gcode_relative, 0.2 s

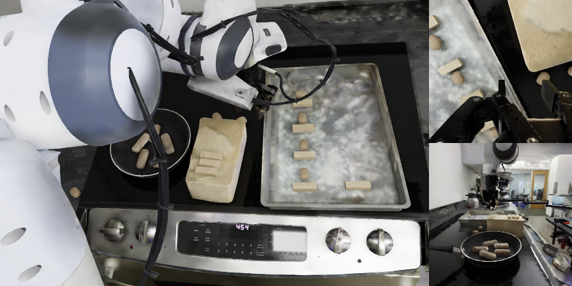R 611 -73 127, 3 -1 -100, 41 91 0, 48. Camera -4 -208 872, 56 22 -80, 14 -98 -17

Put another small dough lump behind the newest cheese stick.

G91 G1 X24.0 Y42.2 Z-6.7 A0.6 B0.2 C12.2 S48.7
